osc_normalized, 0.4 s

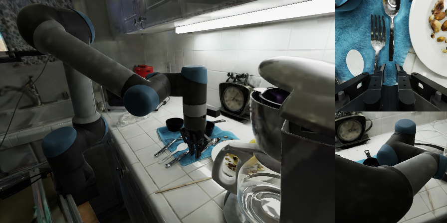R 399 -302 27, -1 1 -100, 14 -99 -1, 19. Camera 68 -681 402, 48 79 -39, 83 -55 -8

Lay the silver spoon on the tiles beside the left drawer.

[0.031, 0.002, 0.000, 0.000, 0.000, 0.000, 0.55]
